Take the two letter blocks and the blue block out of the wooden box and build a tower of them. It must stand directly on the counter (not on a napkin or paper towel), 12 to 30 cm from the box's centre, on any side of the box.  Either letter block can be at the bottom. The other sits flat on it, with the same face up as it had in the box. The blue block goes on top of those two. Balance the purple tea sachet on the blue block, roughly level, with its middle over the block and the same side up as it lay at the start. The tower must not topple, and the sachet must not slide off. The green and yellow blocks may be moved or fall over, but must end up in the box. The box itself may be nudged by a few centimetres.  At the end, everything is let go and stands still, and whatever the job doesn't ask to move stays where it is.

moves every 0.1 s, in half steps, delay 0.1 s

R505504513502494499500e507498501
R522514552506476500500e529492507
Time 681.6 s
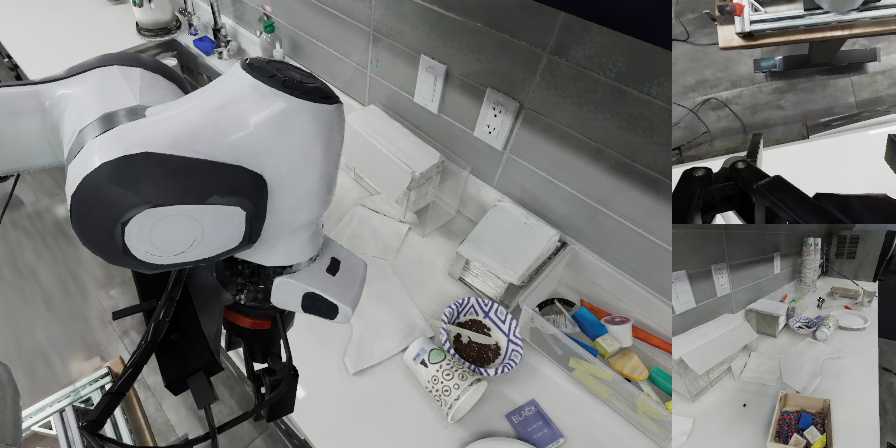C550 R473623294480595478453510588088e379550261

R543532612511448500500e562484517
R556554685518420501500e597476535
R553576755520394502500e627474564
R540558702515420505500e605480560
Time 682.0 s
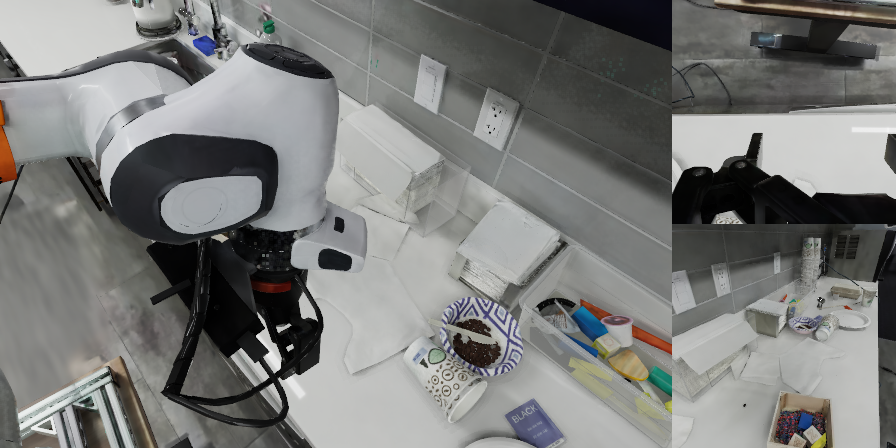C550 R478628310487597480431506572088e385549263

R519572735515408505500e612484585
R493586772520392507500e610494608
R490566717518414506500e583498589
R454584745518404506500e582508611
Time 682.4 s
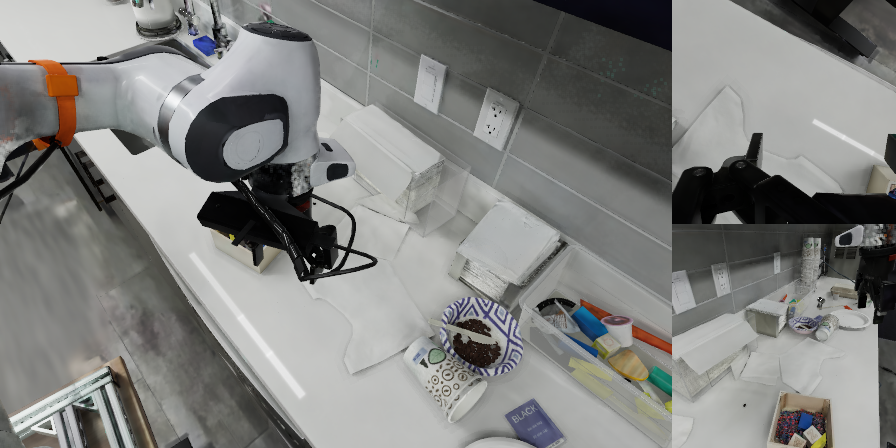C550 R479640346496599484405501531088e399546273

R421598761519396505500e571518628
R436574703517420504500e551516600
R404586705515418505500e543526612
R393586693515418505500e531530610
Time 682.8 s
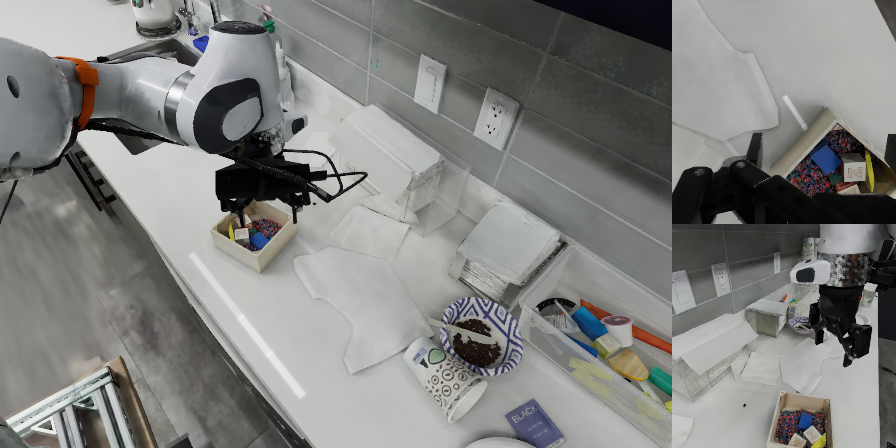C550 R465655382501600492402499480088e408548289

R387582680517422504500e521532606
R407566639512440503500e512528586
R451538584508464503500e506520556
R492512542503482503500
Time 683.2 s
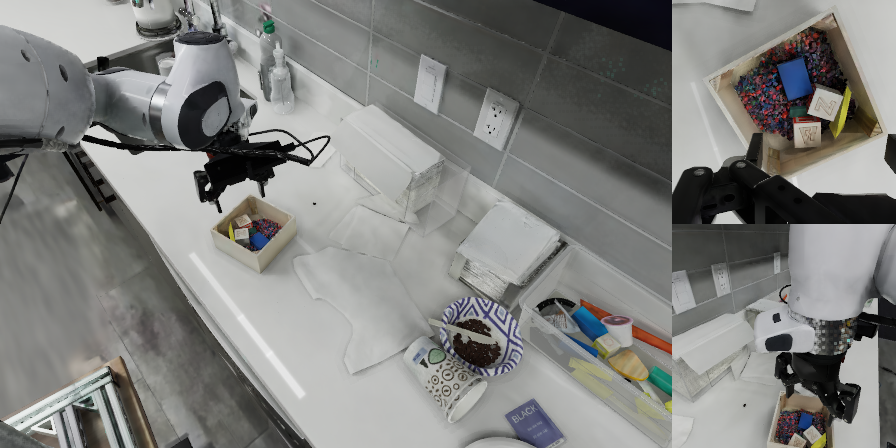C550 R449666402501600498413500451088e411551300

R515496520503492503500
R516490513
R509492511
R502494510
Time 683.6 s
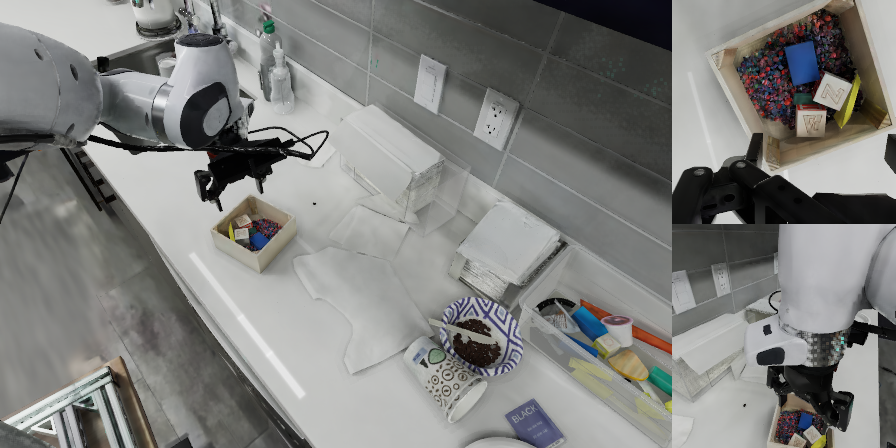C550 R449667405501600499416500446088e411552303

R499496509
R500498506
hold
hold
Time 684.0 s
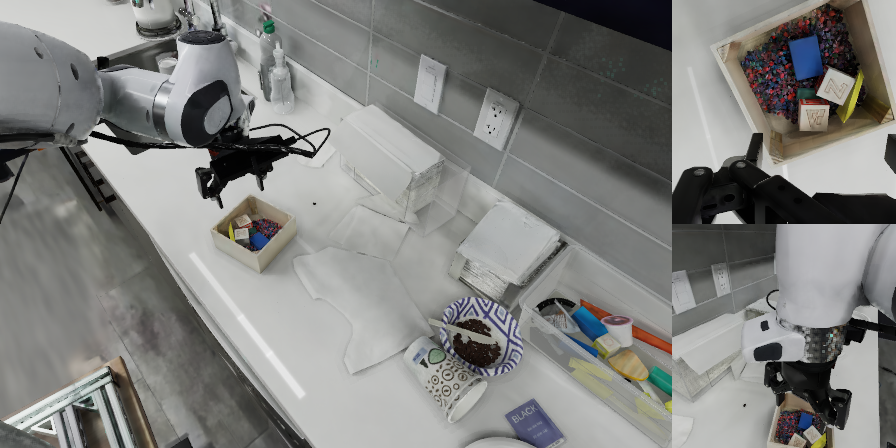C550 R449666407500600500416500446088e411552304

hold
hold
hold
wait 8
R493518499500502500460
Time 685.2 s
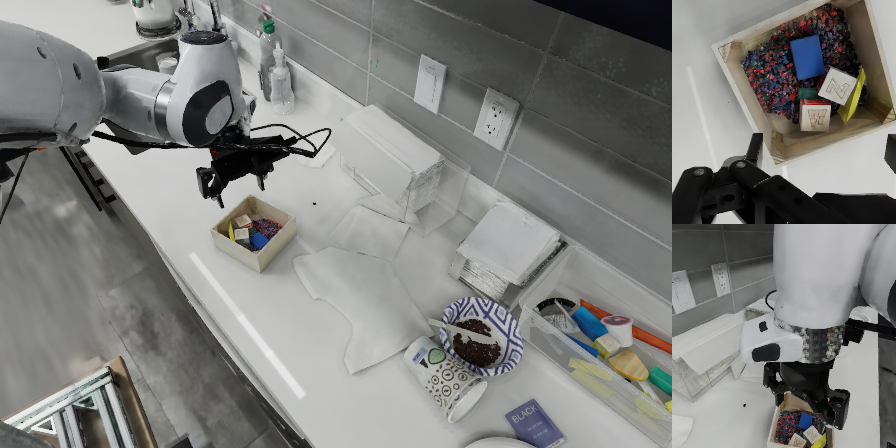C550 R450667407500600500416500446088e412553304

R487536501500502500460
R486554504500502500460
R488564503502502499466
R492562508504502498476
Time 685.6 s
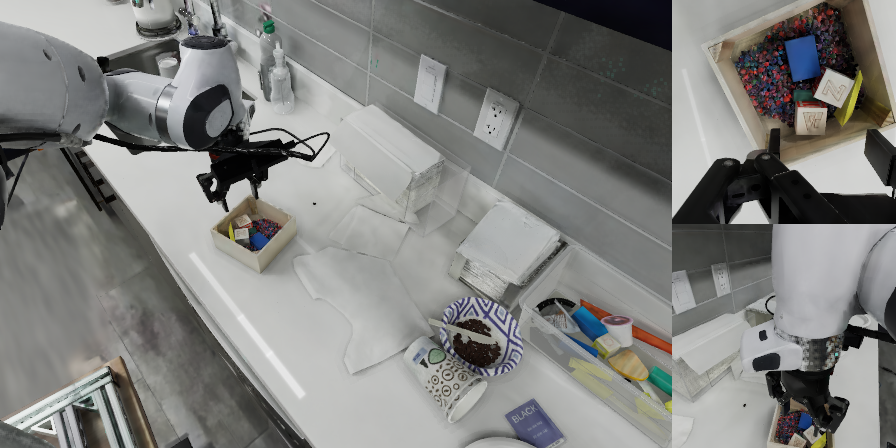C550 R448670406499600498416498445060e412553306

R496550506506504498486
R499540507506504498500
R499532507506504498500
R499530507506504498500
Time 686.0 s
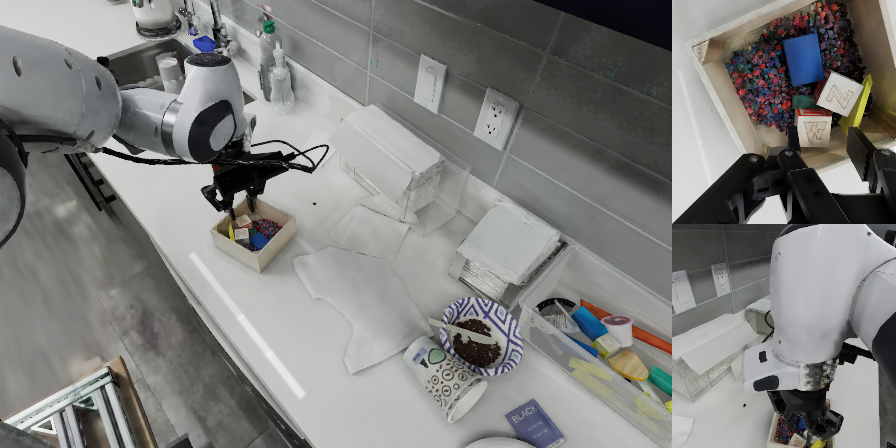C550 R448677406499600497416497445040e413555309

R498528505507504497500
R498530505507504497500
R498530505506504498500
R497526503506504498500
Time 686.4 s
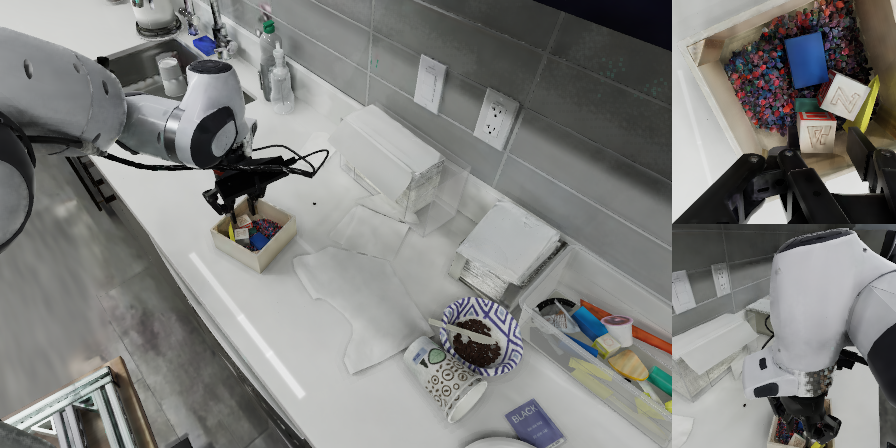C550 R448680406499600497416497445040e413556310

R498520505506504498500
R498514505507504497500
R498510505507504497500
R498510505506504498500
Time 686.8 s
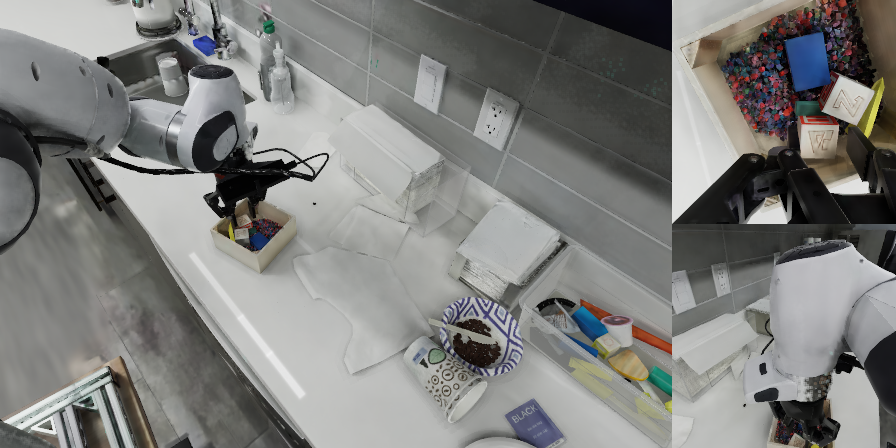C550 R448682406499600497416497445040e414556311

R497508503506504498500
R497508503506504498500
R496504502
hold
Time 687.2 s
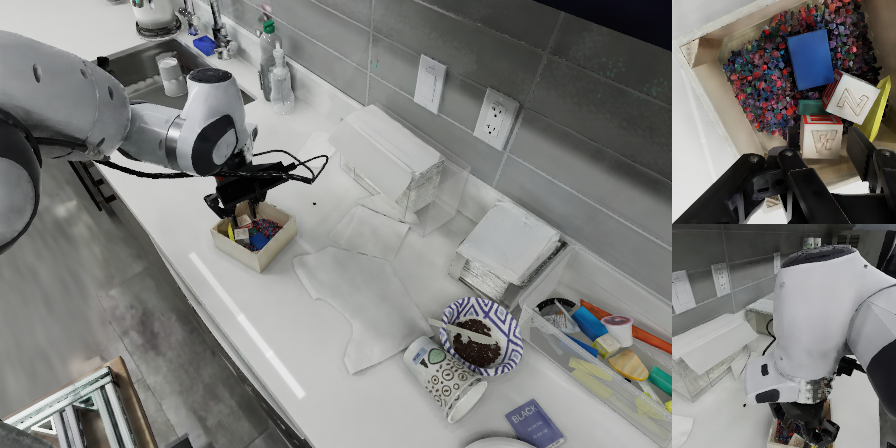C550 R448683407499600500416499446040e414556311

hold
R499496498
R499496498
R499496498
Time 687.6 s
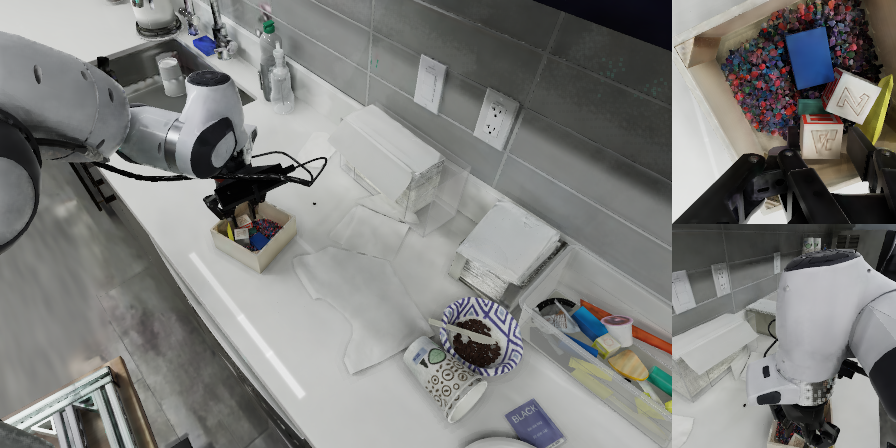C550 R448683407500600500415500447040e414556311

R499496498
R501496497
R501496497
R503498497
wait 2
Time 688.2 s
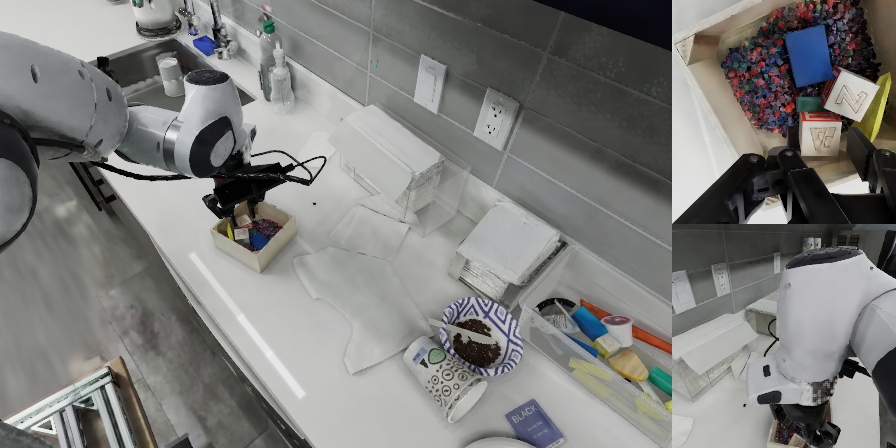C550 R447683407500600501415500447040e413556311

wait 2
R502504504497504499500
R502508510497510499500
R502514510497510499500
R502522510498506501500
R500528506
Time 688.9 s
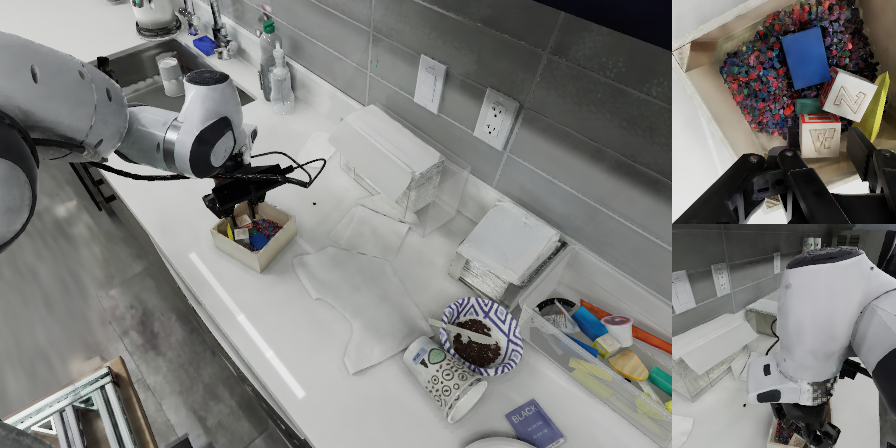C550 R447683407500600500413500450040e414556311

R500534506
R501528508
R499522509
R500516511
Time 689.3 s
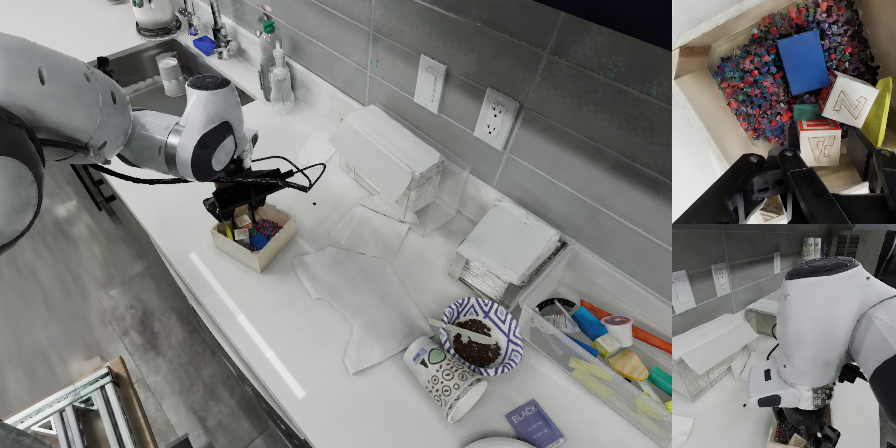C550 R447685406500600499413499450040e414557312

R500514511
R500512511502500499460
R500512511502500499460
R502512510502500499463
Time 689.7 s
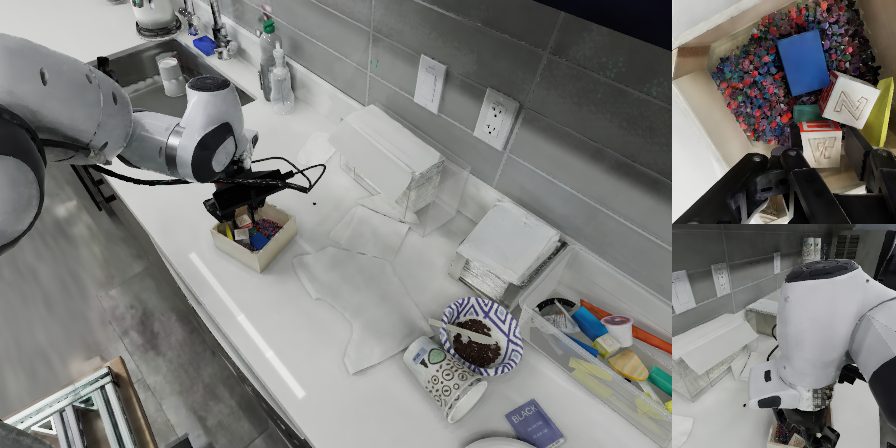C550 R447686406500600500413499450033e414557312

R502512510500500500470
R501500508500500500470
R501488508500500500470
R500448506
R500408506
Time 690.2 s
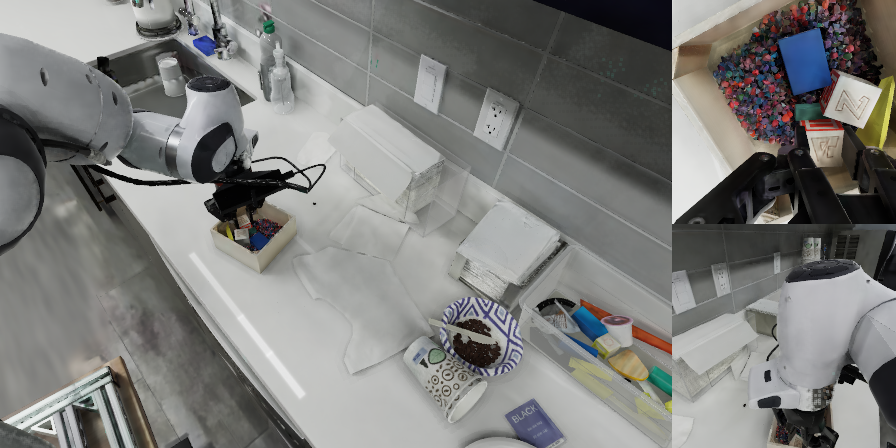C550 R447685407500600500413500450029e414556311

R503382481500494500490
R501370452498488501490
R504396418496474502490
R508428395494464500490
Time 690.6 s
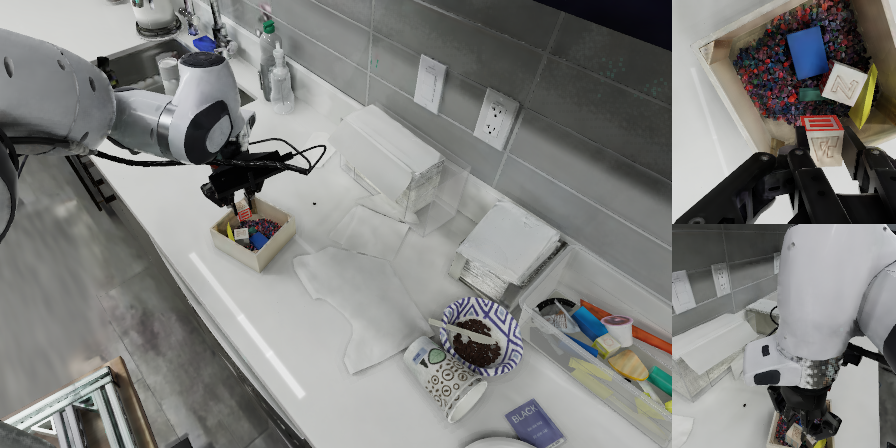C550 R448673407501600502414502449029e412554306

R507458388494462500490
R507478384494460502490
R506486380496460502490
R508486380496458502490
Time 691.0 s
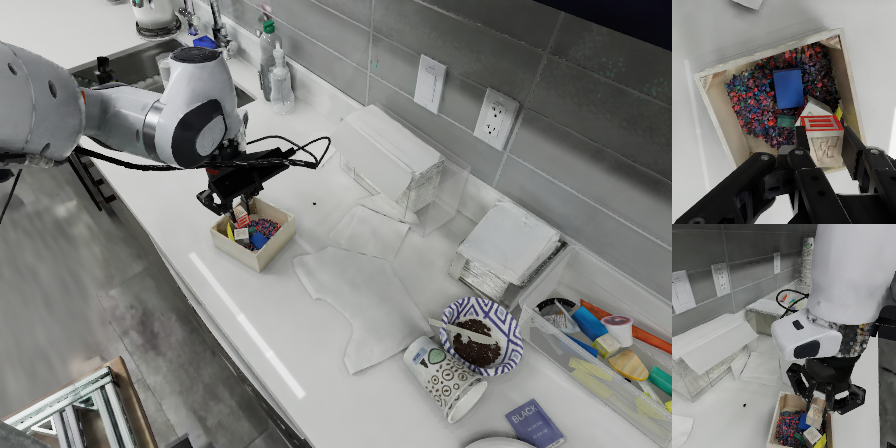C550 R450667395501600501424501435029e409549295

R508484380498458501490
R509482381500458500490
R507484384503458501490
R506490387503454501490
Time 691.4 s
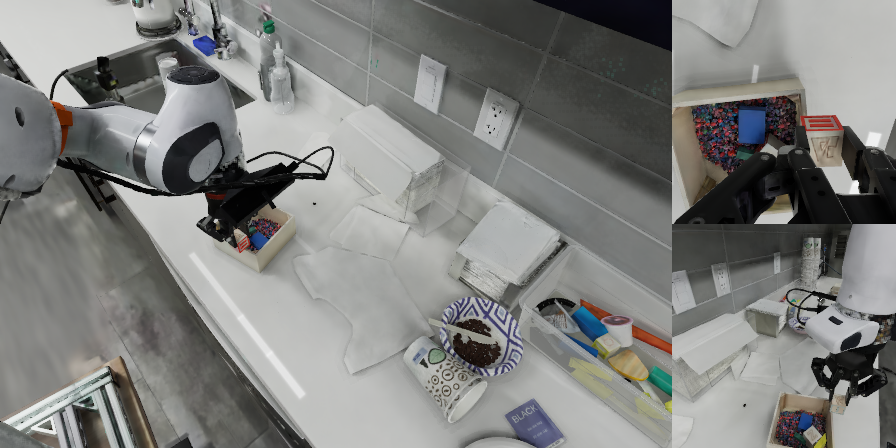C550 R452667379500600498437499422029e406547284

R506498387504452500490
R506502406504458500490
R504524422504468500490
R503544436504478500490
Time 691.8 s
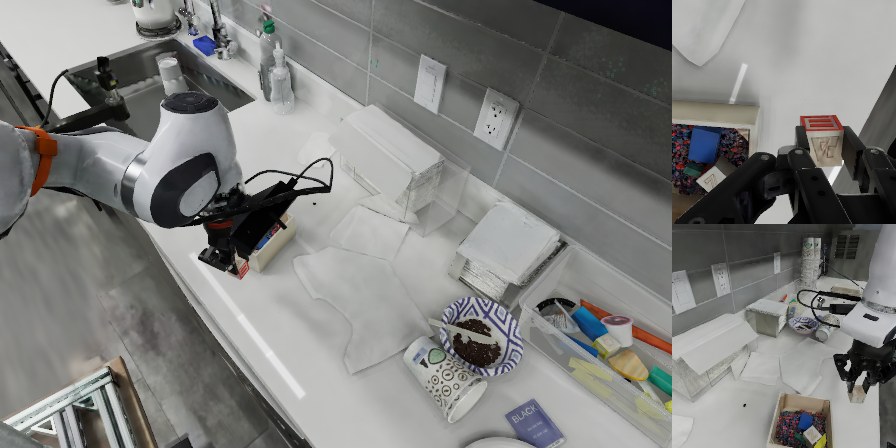C550 R453669365500600498453498412029e403546275

R501538456504484500490
R501546471503488501490
R503544486503492501490
R505546491503494501490
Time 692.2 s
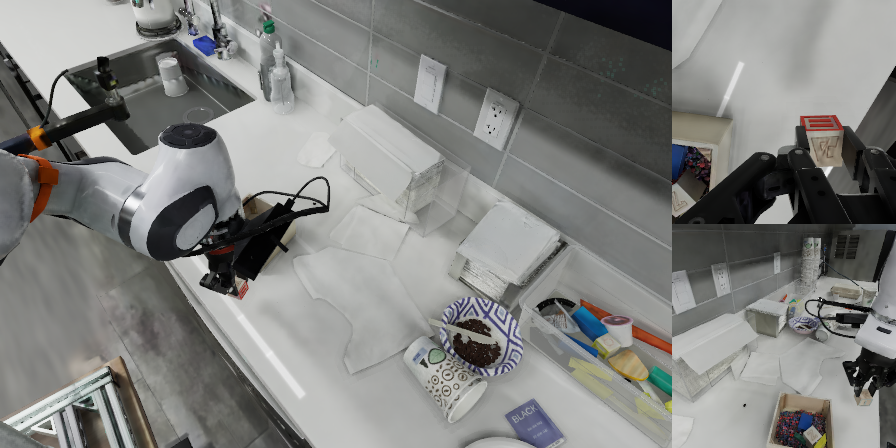C550 R452676359501600499459500409029e403546273

R508540494
R509538496
R510530498
R508526499
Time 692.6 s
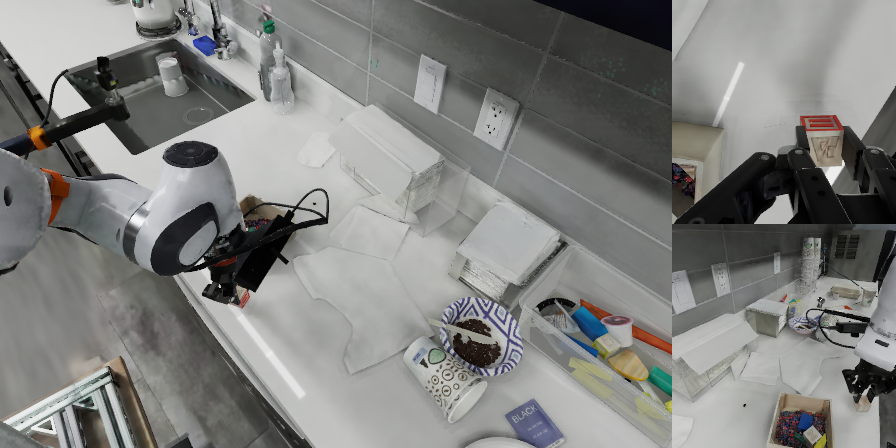C550 R452682358501600499459500409029e404546276

R506522500
R506520500
R506520500
R506520500
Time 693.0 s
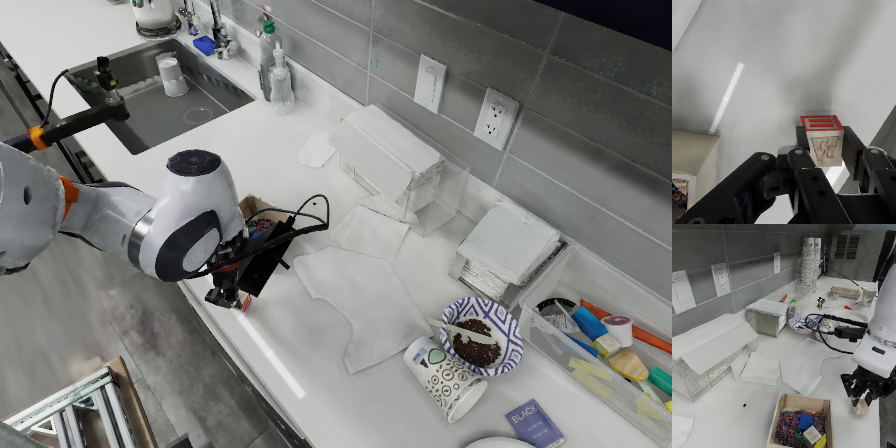C550 R453685358501600499459500409029e406546279

R506516500
R506510500
R504504500
R504500500
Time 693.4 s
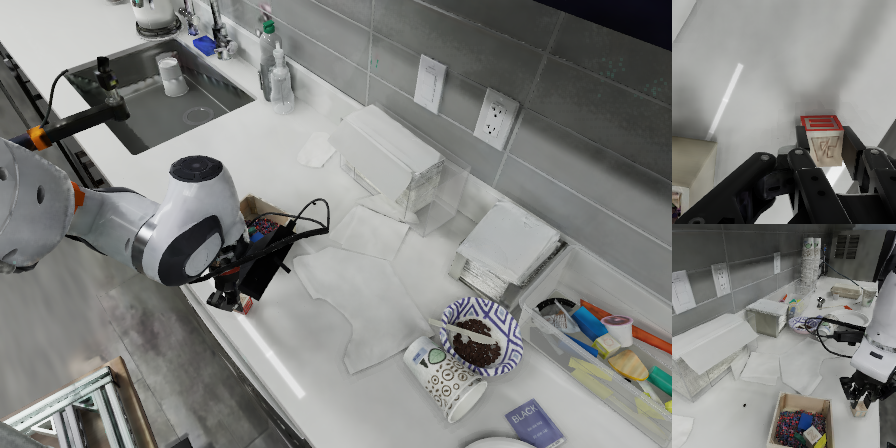C550 R453688358501600499459500409029e407547281

R504498500
hold
hold
R497498503
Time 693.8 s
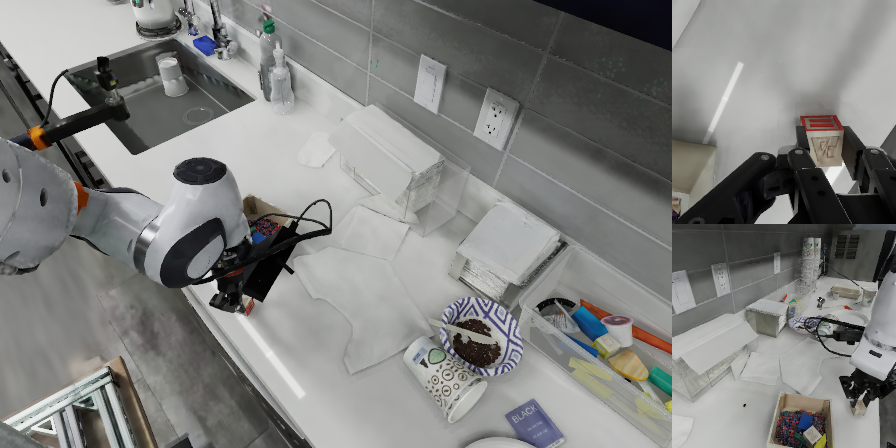C550 R454688358500600500460500408029e407547281

R495498504
R497498503
hold
hold
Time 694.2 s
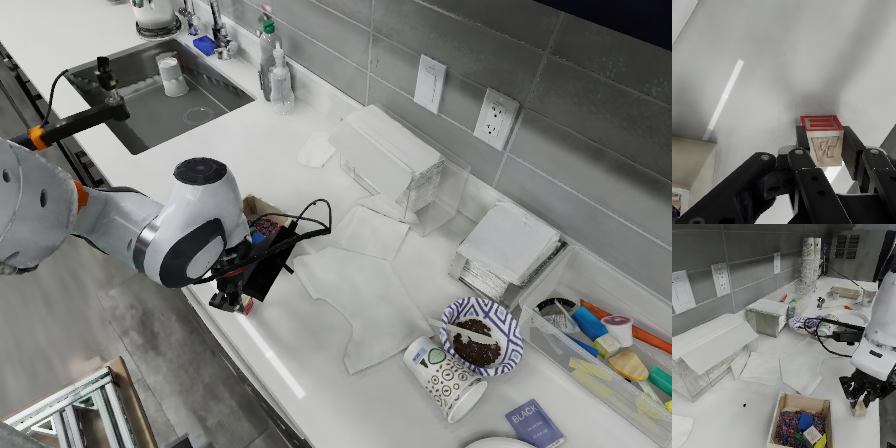C550 R453688358500600500461500408029e407547281

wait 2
R501504502
R501510502
R500510500
R500512500
R499510498498500501514
R499510498498500501514
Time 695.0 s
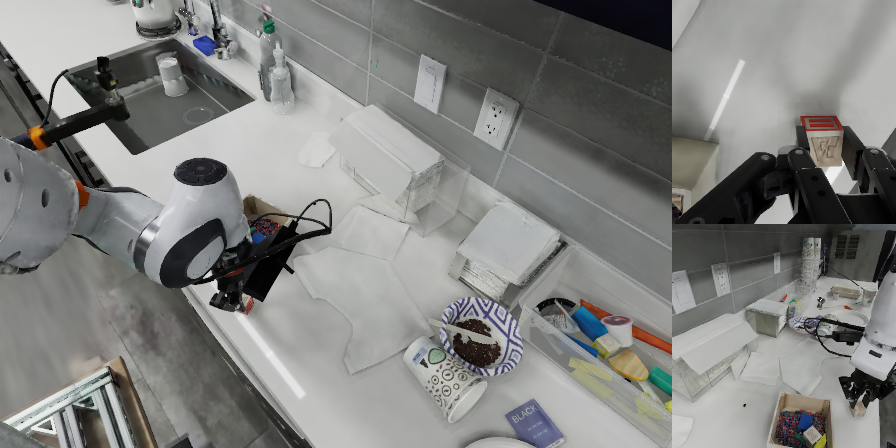C550 R453688358500600501461500408029e407547281

R499510498498500501514
R499510498498500501507
R500494500
R500476500
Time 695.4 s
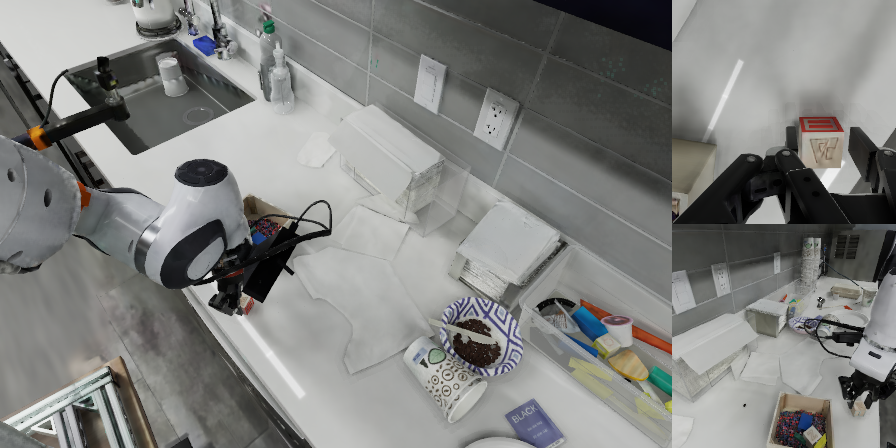C550 R453689358500600500460500408043e407547282

R501438502
R500402500
R495378509498496501500
R491366519500490500500
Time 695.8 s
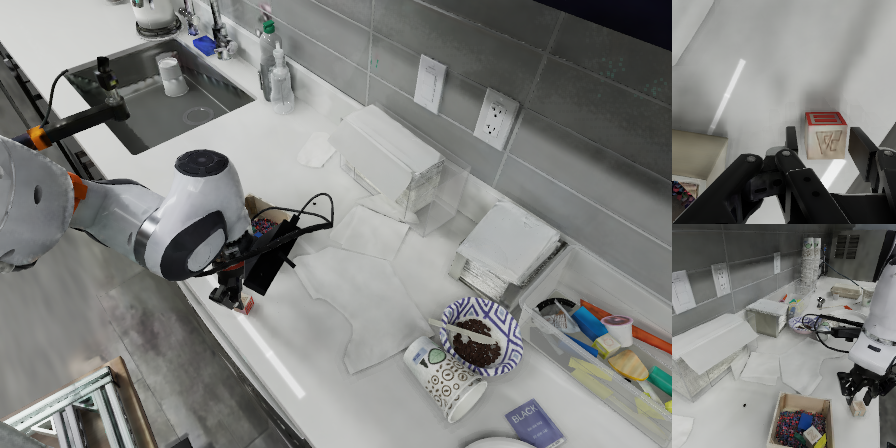C550 R454683360500600501460500408043e406547279

R486394543497476499500
R483426562497464499500
R483460553493468499500
R484484561491466499500
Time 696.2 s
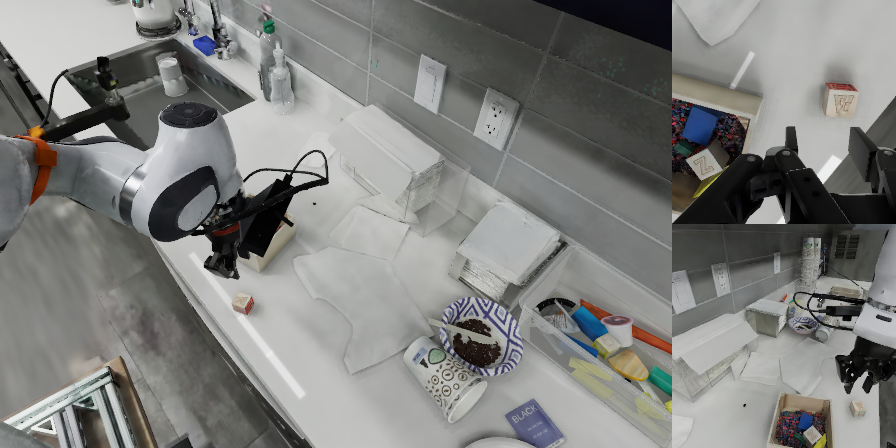C550 R453668367500600504471503404043e404546273

R488496570491464499500
R491500571492466501500
R489502581492464501500
R489500587492462501500
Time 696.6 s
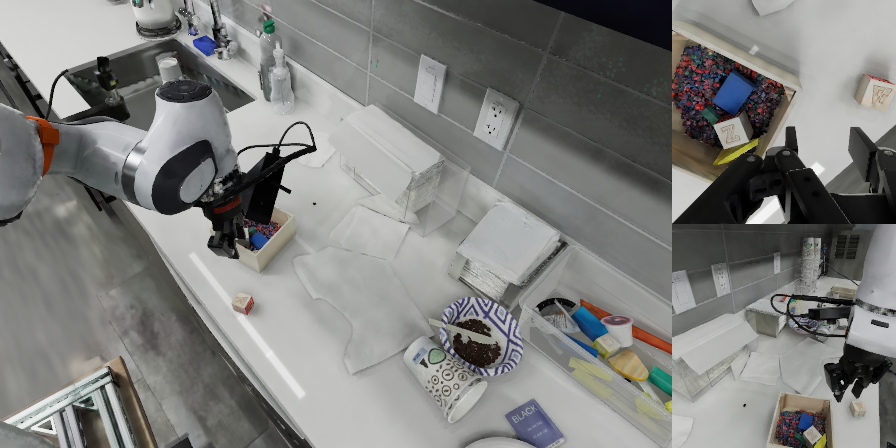C550 R451667378501600503488504401043e405547280

R489498581492464501500
R487506583492460501500
R487514583492456501500
R492514562492466501500
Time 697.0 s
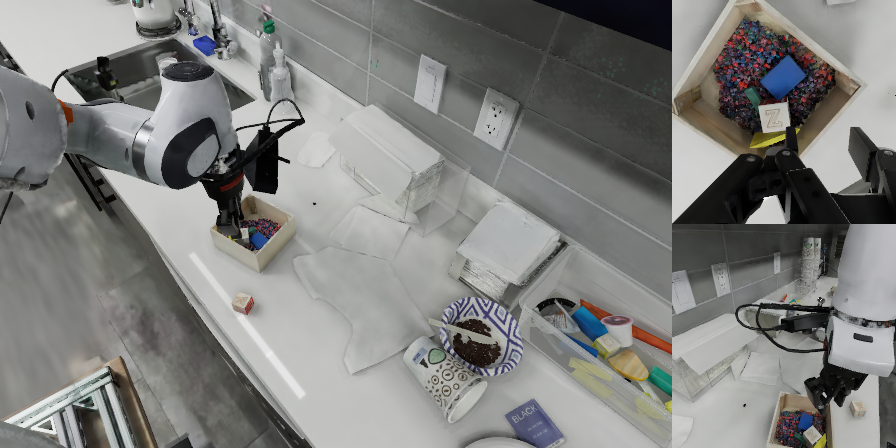C550 R449668392501600503511503401043e408548291

R493532544493480503500
R496542526493490503500
R496544517494496502500
R498536516
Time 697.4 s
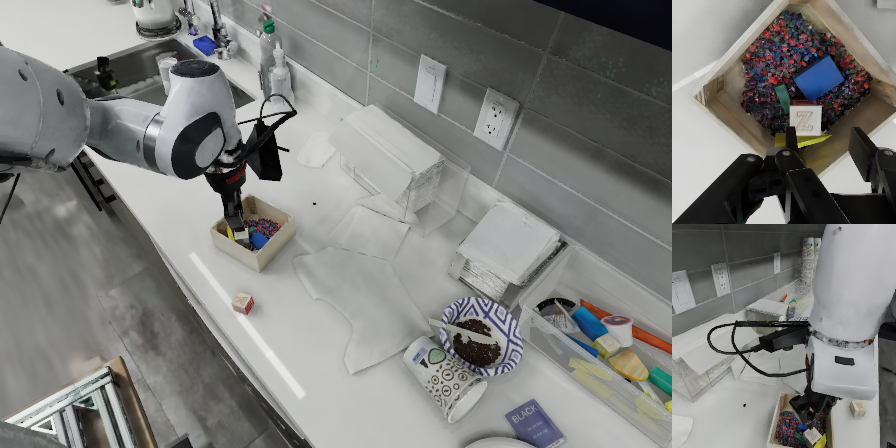C550 R448673396500600501519501402043e409550298

R497530514
R497526512
R498522510
R497518508
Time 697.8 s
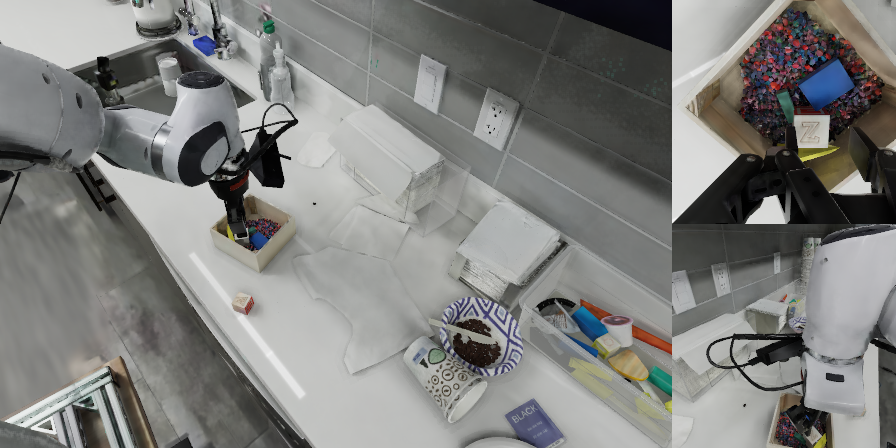C550 R449678397500600500520500402043e410552302

R496518506
R496516506
R496518506
R495514504
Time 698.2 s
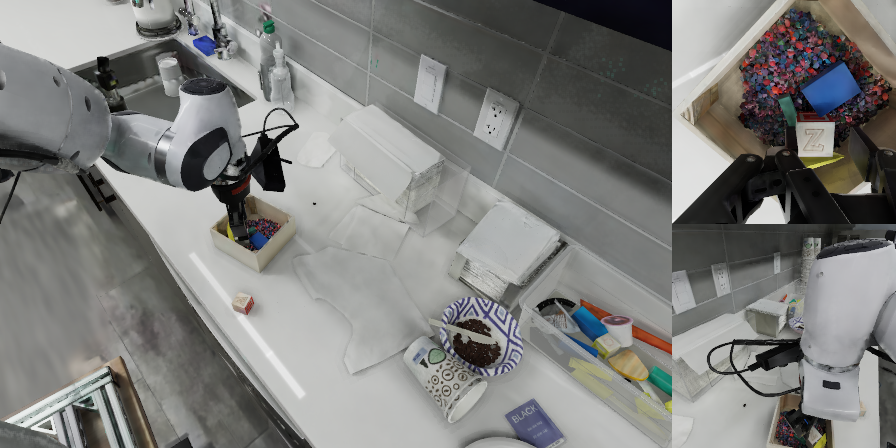C550 R449682398500600500520500402043e411553304

R495508504
R494504502
R494500502
R494498502
